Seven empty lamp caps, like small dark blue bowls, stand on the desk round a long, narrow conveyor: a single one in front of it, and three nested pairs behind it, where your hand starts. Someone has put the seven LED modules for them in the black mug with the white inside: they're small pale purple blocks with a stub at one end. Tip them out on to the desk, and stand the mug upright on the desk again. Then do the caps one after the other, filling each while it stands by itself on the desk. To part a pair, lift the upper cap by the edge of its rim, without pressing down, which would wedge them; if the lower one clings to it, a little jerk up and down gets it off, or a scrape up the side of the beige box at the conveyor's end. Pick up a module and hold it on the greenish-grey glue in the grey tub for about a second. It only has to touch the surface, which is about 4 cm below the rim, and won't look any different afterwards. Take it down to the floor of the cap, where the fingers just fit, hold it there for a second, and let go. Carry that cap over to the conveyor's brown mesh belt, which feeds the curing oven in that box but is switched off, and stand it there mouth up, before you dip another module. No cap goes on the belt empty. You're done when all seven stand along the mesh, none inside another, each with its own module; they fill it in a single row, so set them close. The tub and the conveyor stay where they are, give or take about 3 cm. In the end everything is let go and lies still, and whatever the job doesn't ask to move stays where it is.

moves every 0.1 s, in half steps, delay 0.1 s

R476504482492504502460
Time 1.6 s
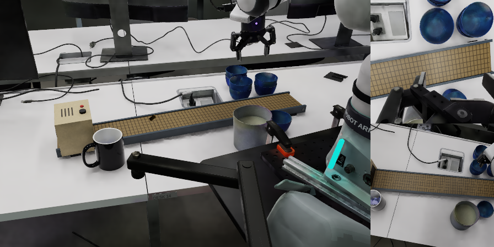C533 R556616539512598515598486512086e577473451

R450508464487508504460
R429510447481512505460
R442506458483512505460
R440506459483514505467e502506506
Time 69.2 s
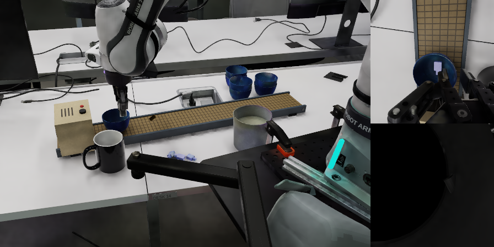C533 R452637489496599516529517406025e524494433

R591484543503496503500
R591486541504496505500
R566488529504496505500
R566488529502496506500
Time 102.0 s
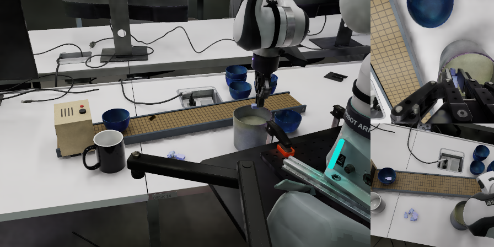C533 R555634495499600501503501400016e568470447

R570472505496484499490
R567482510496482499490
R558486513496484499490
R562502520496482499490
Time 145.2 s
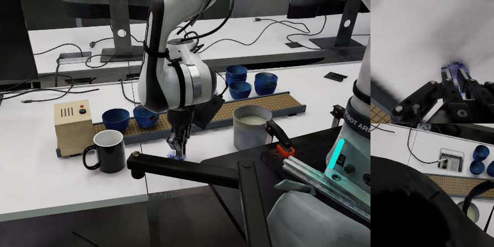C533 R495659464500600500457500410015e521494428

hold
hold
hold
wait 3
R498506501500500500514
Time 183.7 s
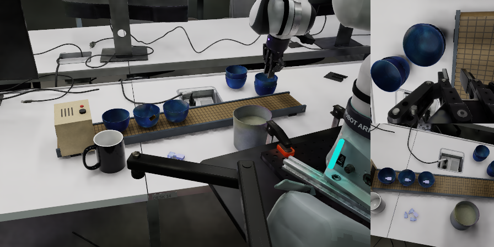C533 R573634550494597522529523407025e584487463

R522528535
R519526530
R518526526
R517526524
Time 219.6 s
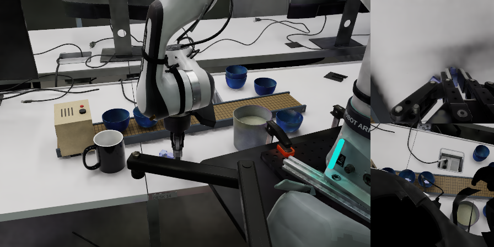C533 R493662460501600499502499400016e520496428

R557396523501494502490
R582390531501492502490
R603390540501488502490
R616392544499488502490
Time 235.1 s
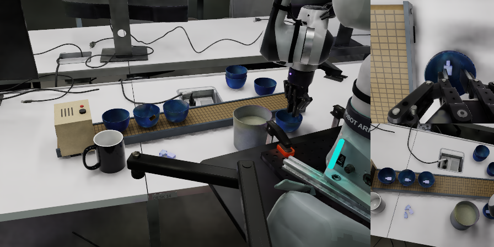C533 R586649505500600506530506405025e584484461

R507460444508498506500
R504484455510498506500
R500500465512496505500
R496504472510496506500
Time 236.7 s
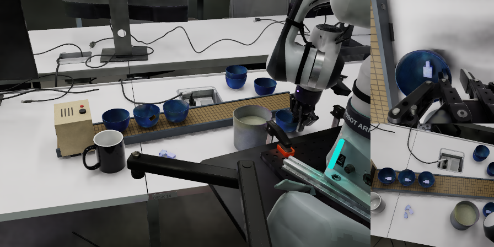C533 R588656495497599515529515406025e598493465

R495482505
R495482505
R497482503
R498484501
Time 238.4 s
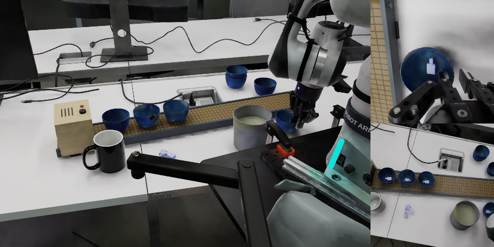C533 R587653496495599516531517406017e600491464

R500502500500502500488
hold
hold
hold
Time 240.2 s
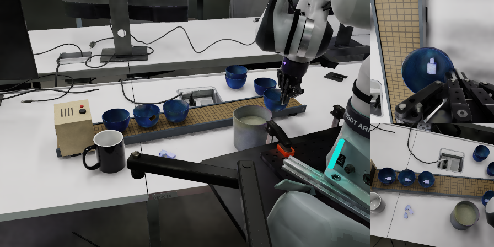C533 R575636504494598516530517406004e586475454

R433468536
R439476534
R428482531
R420486527
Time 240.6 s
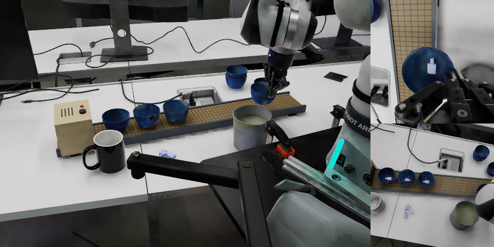C533 R565632507495599516530517406004e576472451

R427490523
R421496516
R418502513
R417508509
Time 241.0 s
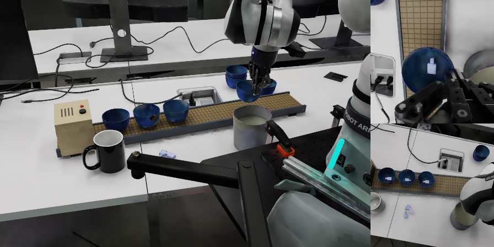C533 R552631508495599516530517406004e567473449

R412518506
R410528505
R410534505
R410542507
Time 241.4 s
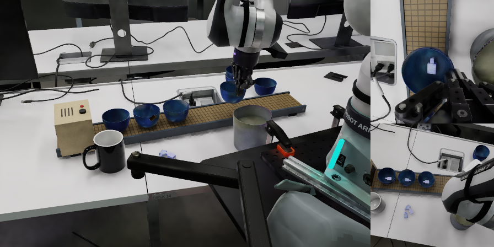C533 R539632507494599516530517406004e558474446

R416546511
R425544515
R443540518
R454536521
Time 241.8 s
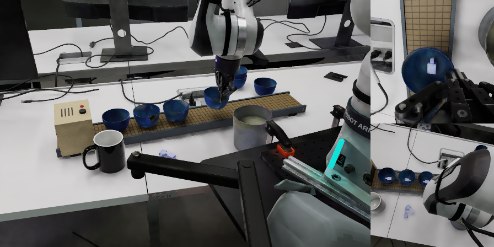C533 R526636505495599516530517406004e549479445

R463534523
R467532522
R471528521
R476526517
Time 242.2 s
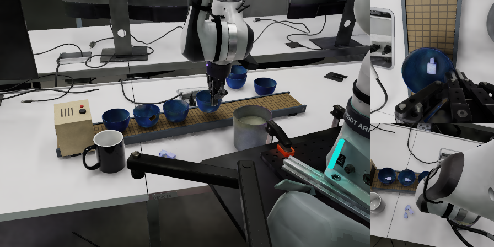C533 R520640506495599516530517406004e544482445

R482520518
R488522516
R492524515
R494528514
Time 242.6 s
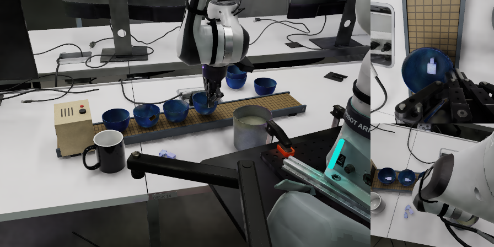C533 R518642507495599516530517406004e542485445

R494528514
R494524514
R494518514
R494514514
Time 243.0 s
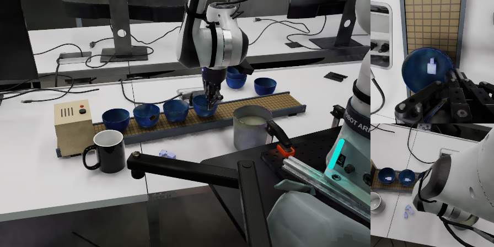C533 R518644507495599516530516406004e541487446

R493510512
R494508510
R498506507
R499504504
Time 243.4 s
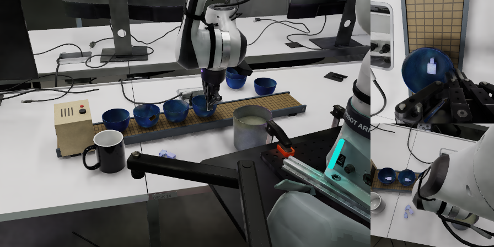C533 R517645508495599516529517406004e541488447

hold
hold
hold
hold
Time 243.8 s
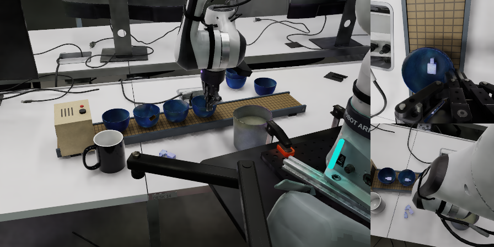C533 R517646508495599516529517406003e540489447

hold
R500498500500498500526
R499498498500500500526
R499498498500500500525
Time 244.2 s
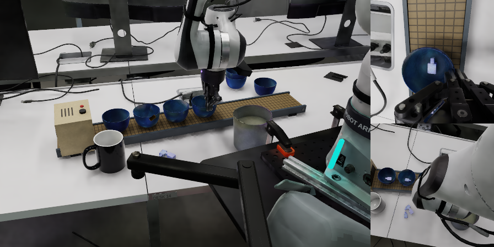C533 R517646509495599516530517406010e540489447

R499498498500500500515
R501500498500500500505
hold
hold
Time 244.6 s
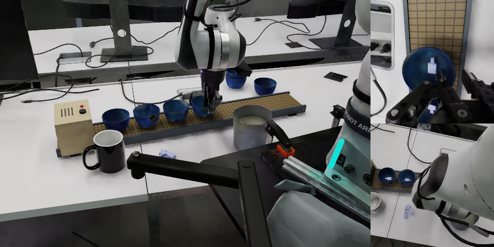C533 R517646509495599516530517406030e540488446

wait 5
R502474493500504500500
R503448489498506501500
R493442477498516501500
R484442467496524501500
R470454444492536502500
R458468431490546503500
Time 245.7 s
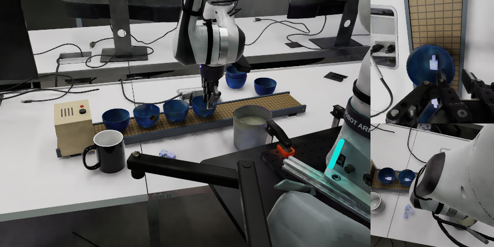C533 R516641507496598518523518405030e539485442

R453480424488552503500
R453488422488556503500
R453494424488556503500
R456496427488558501500
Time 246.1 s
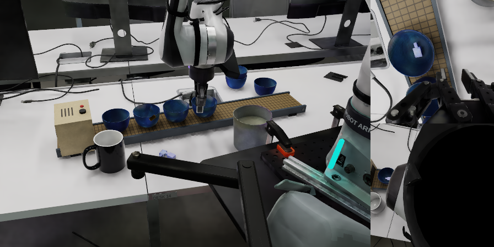C533 R509639499497599515503515401030e532483434

R456500431488558501500
R457502435490558501500
R455508438490558501500
R453514438490558501500
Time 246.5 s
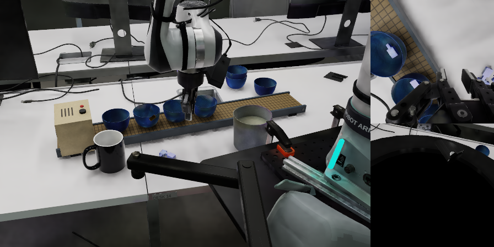C533 R501640486499599511472510404030e526483423

R452518441490558501500
R449522444492558502500
R445524447492558502500
R447524451492556500500
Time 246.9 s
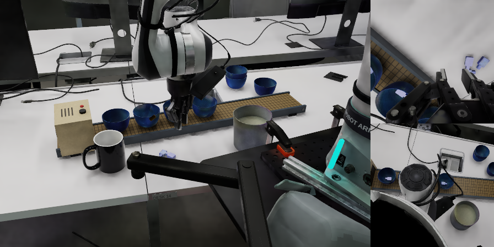C533 R494642475500600507447506415030e521484415

R460520468494542500500
R463518473494538500500
R467518478494536500500
R469518478494534500500
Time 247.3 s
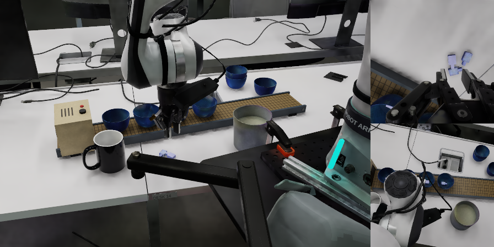C533 R488644468500600504430503428030e518487410

R470516482494528500500
R473516485494524500500
R478514488496522499500
R479514491496520499500
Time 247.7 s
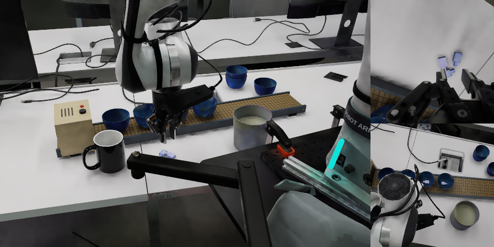C533 R485646465500600502422502438030e517489408

R481514491496518499500
R481514491496518499500
R480514489496518499500
R481512493496514499500
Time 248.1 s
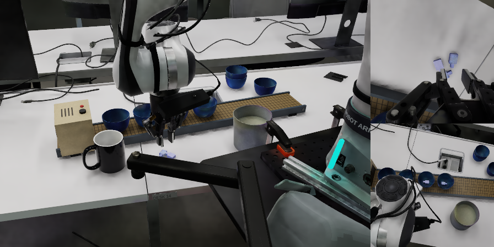C533 R484648463500600502417501444030e516490407

R484508496496510499500
R487506499496506501500
R490504501496506501500
R490504501
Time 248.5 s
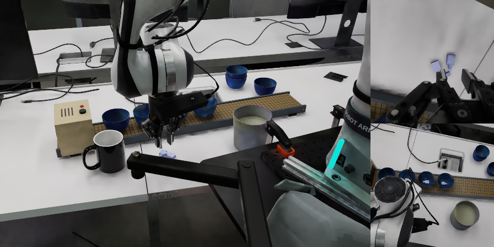C533 R483649462500600501416501446030e515491407

R490504501
R490504501
R494502502
R497502503
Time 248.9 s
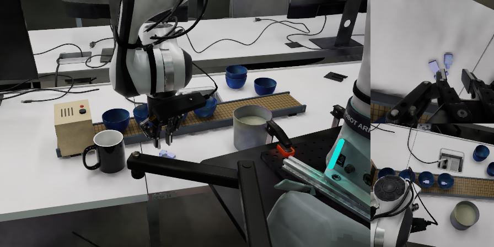C533 R482649462500600500415500447030e515491407

hold
hold
hold
hold
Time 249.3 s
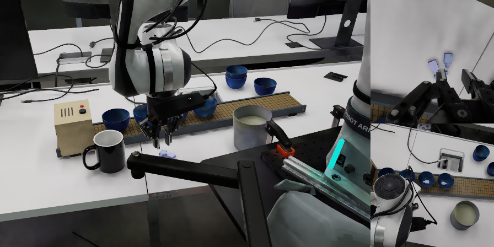C533 R482649462500600500414499448030e515492407

hold
R507518490500500500494
R512534482499502498494
R514546477500502500495
R510538485
R505536495
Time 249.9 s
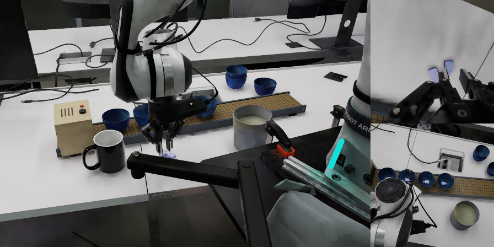C533 R483653459501600498414500450024e514494407

R501530502
R497528505
R496526507
R496524507
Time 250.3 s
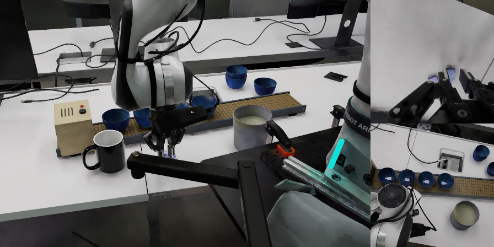C533 R484658458501600498413500451024e513497408

R496524507505496503500
R497522505505496503500
R497522505505496503500
R497516505
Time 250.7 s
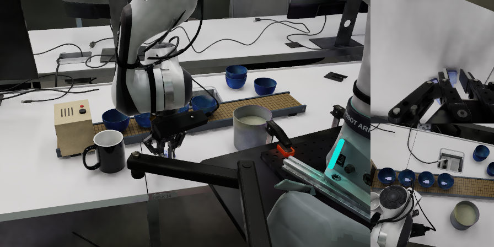C533 R484660458501600498413500451024e512500409

R497510505
R496506507
R496502507
R495500505
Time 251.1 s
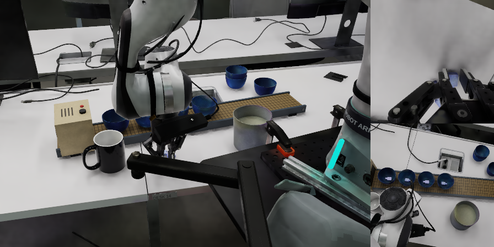C533 R484662458501600499413501451024e511501409

R497500505
hold
hold
hold
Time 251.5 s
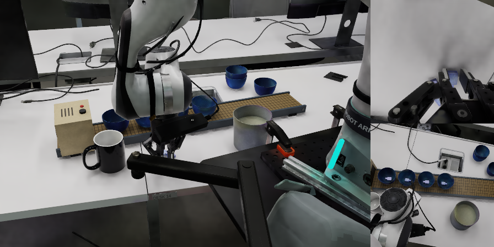C533 R484662459500600500414500450024e511501410

R500500500500500500476
R500500500500500500476
R499500498500500500479
R499500498500500500484
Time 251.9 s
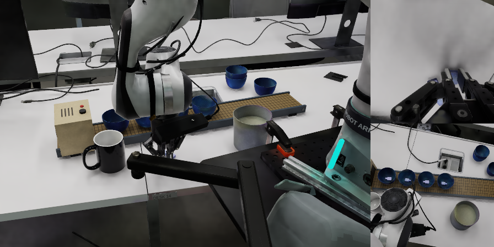C533 R484662459500600500414500449016e512501411

R500500500500500500484
R502500499500500500484
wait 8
R502474501
R504450501
R526432509499498498490
R547416514498494499490
R571414517498492499490
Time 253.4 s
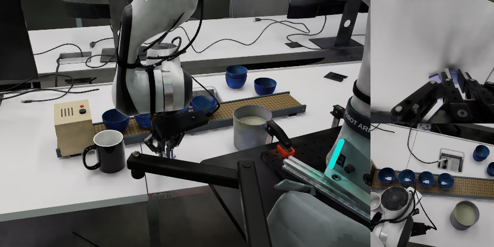C533 R484659461499600501414500449016e513499411

R583416516495490497490
R590420518496492499490
R570436511496494499490
R569440509496492499490
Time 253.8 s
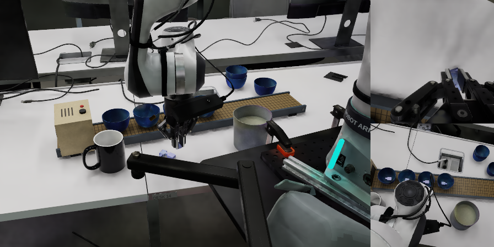C533 R493652465500600501416501446016e517491413

R572440511498492499490
R579438515498490499490
R565446511498492499490
R568446512498492501490
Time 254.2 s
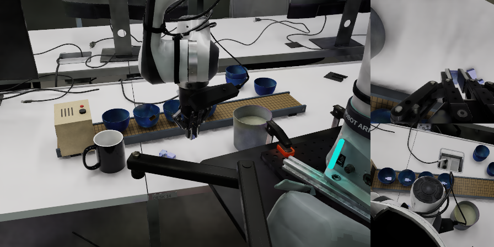C533 R504645469500600501417501444016e522484417

R571444515498492501490
R580442519498492501490
R564450513498494501490
R566448514496492501490
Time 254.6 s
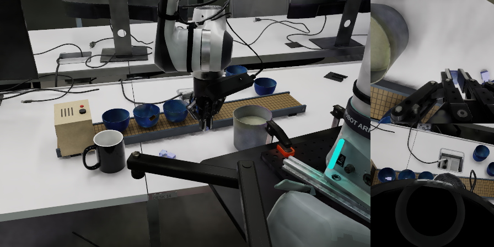C533 R515641474501600501419501441016e527479420

R571448515496492501490
R580446519498490501490
R563454511496494501490
R566456513497494503490
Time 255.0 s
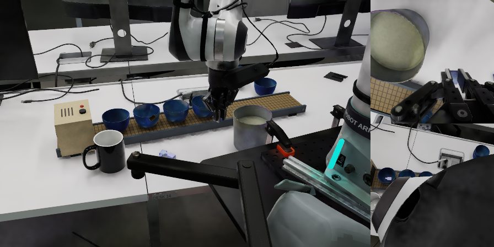C533 R525636478501600501421502439016e533475424

R570458513497492503490
R580460517496490501490
R562464512496492501490
R562472514497494503490
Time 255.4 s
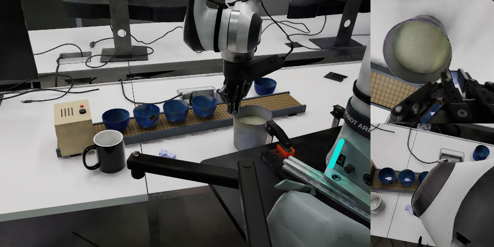C533 R536633483501600501423502436016e538472427

R564478513497492503490
R563492511497492503490
R559504510497494503490
R543522506497494503490
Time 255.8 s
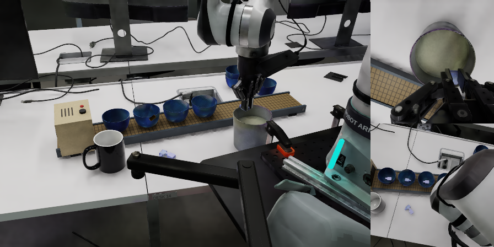C533 R546632486501600501426501433016e543471431

R530538504
R515534502
R504542505
R496544507
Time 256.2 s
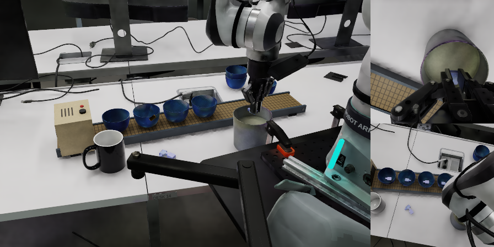C533 R551635486500600499427499432016e546472437

R494544510
R496542509
R499536511502498499490
R499532511
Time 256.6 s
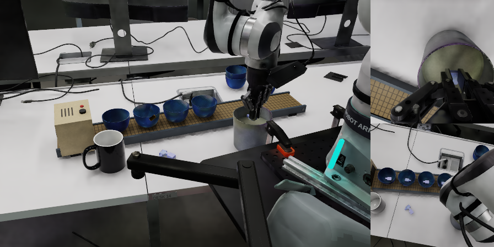C533 R551641486500600499427500431016e546477441

R497528511
R497526511
R497524511
R497520511
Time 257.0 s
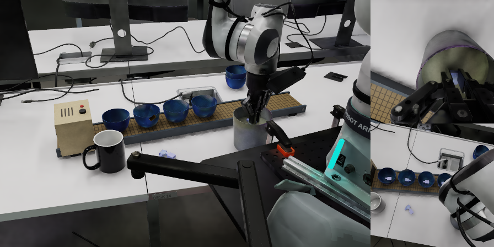C533 R551644486500600500428500431016e546479444

R496514509
R496510509
R496506509
R498506509
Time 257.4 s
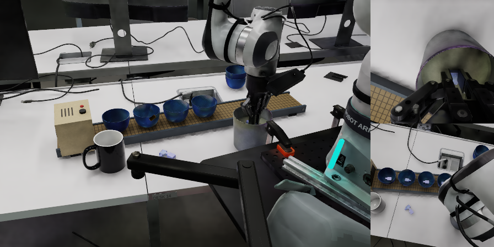C533 R551646486500600500428500431016e546481445

R498506509
R498506507
R498506507
R499506504
R499506504
R501506502
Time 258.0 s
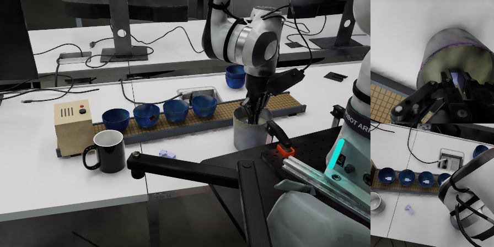C533 R551646487500600500428500431016e546481445

R501506502
R501506502
R501506502
R501506502
R501506502
R501506502
R501506502
R501504502
R501502502
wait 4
R501464502
R501426504
R503408510498498501490
R497396505
R502400506495500504490
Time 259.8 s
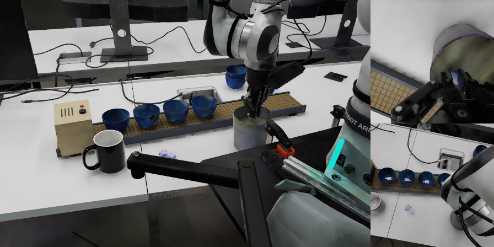C533 R552643491502600502429503430016e545480443

R509412510495500504490
R518430528495500504490
R523444543495500504490
R517458539493500504490
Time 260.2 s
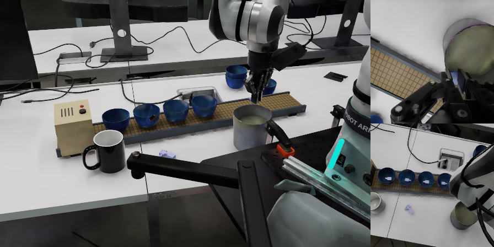C533 R554632499502600503431503428016e546473438

R516472549493500504490
R514484558493500504490
R520494569494500502490
R519500553494500502490
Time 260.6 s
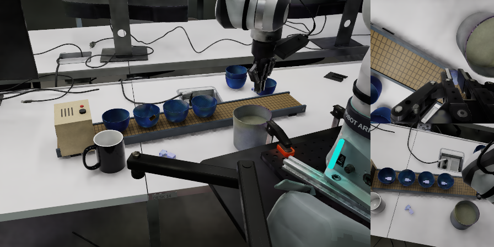C533 R557628509500600502432502427016e548473439

R520506555494498500490
R521512559494496500490
R522512571494496500490
R518510557494496502490
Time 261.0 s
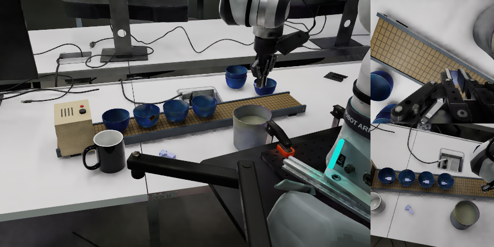C533 R561629518501600502432502426016e549477444

R521512560494496502490
R520514565494494502490
R521516575494494502490
R514512558494496502490
